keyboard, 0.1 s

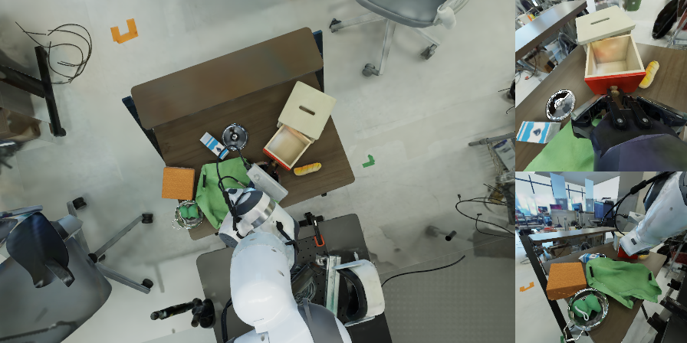R 53 1073 91, 38 65 66, 77 18 -62, 23. Camera 1126, 0 100 6, 100 0 0

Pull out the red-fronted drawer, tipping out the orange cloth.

> x23
